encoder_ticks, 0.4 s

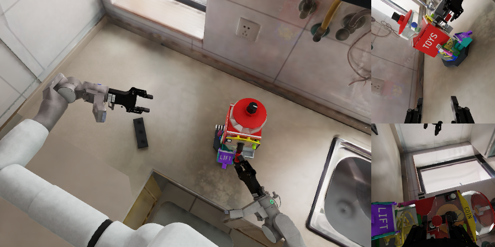R joints 32 58 -74 -106 -36 -9 -33, 402 -24 154, 54 83 17, 7 -24 97, 31. L joints -122 90 136 -81 -44 -60 -52, 412 349 235, 38 -87 -30, -62 0 -78, 47. Camera 99 26 1024, 36 19 -91, 47 -88 0
2410,2708,1201,841,1640,1947,1678,31,655,3076,3598,1129,1551,1361,1452,47

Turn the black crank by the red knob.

2411,2699,1201,841,1642,1958,1681,0,655,3076,3598,1129,1551,1361,1452,47
